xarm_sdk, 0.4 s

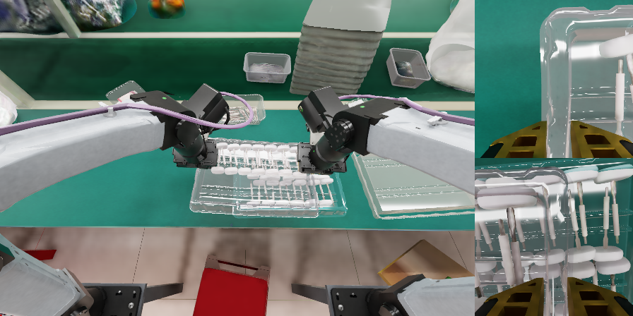R 304 -190 78, 20 -2 -98, -6 -100 1, 12. L 320 91 79, 24 -2 -97, -6 -100 1, 12. Camera 59 -6 560, 49 1 -87, 1 -100 0
right.set_servo_cartesian([304.3, -189.8, 78.2, 179.7, -11.7, -3.5])
right.set_gripper_position(111)
left.set_servo_cartesian([320.4, 91.2, 79.4, 179.5, -13.9, -3.3])
left.set_gripper_position(113)

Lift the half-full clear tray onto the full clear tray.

right.set_servo_cartesian([325.1, -253.5, 75.6, 180.3, -15.9, 0.6])
right.set_gripper_position(0)
left.set_servo_cartesian([323.5, 29.7, 72.3, 180.4, -16.1, 0.9])
left.set_gripper_position(0)
